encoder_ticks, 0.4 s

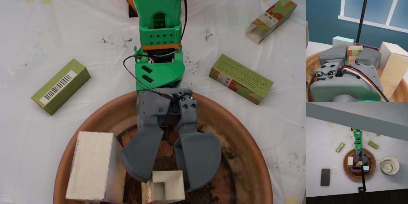R joints -2 32 40 -72 103, 328 -3 87, 100 3 0, 2 -98 18, 34. Camera 363 -8 359, -42 -1 -91, 4 100 -3
2029,2411,2503,1231,3215,34

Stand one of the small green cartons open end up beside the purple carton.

2029,2390,2536,1222,3144,34
